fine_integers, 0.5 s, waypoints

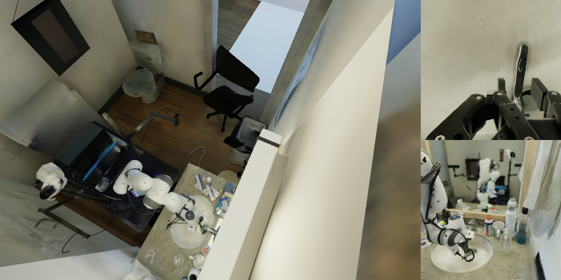R 553 -8 -93, 15 -4 -99, 48 88 4, 36. Camera 703 -46 1782, -22 38 -90, 87 50 0
55341,-845,-9329,7370,28978,-10,3632

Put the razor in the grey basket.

56103,-555,-10544,7095,29001,-41,3635
